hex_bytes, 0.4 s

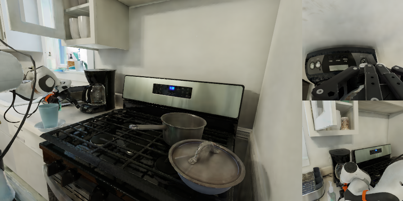R -521 310 1037, 39 79 48, -77 0 63, 0. Camera 350, 1 22 97, 100 -5 0

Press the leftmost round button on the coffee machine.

7E27F784B800800800FFD
